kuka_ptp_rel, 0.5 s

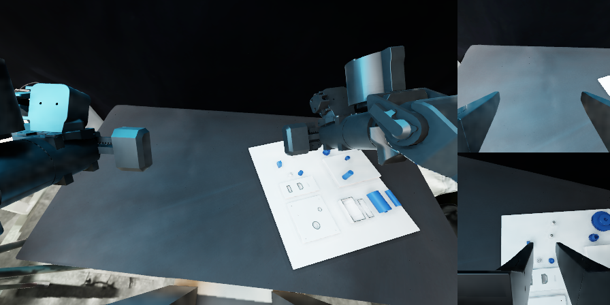R joints 12 97 90 -46 1 0, 434 -158 202, 58 12 -81, 21 -98 1, 23. L joints 0 70 74 -44 1 0, 352 244 282, 77 -2 -64, -2 -100 0, 85. Camera 159 27 541, 54 3 -84, 4 -100 0

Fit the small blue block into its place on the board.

R: PTP_REL {A1 1.58, A2 8.25, A3 -8.17, A4 13.07, A5 -1.25, A6 -0.45}
R: GRIP(23.8)
L: GRIP(86.0)
